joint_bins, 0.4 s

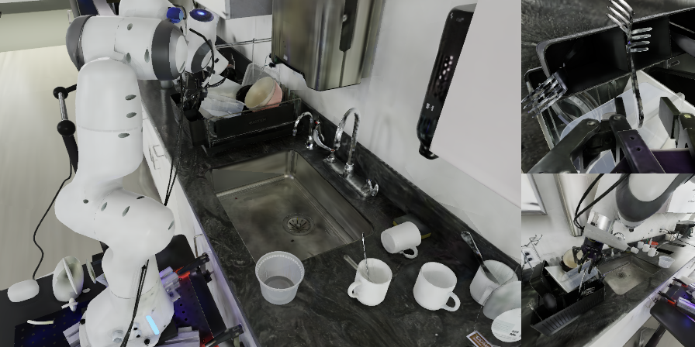R joints 41 15 16 -107 14 145 54, 375 614 230, 5 45 -89, 16 88 45, 34. Camera 22 -614 780, 36 73 -59, 90 -44 0

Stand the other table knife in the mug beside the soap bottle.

128 128 128 128 128 128 128 93
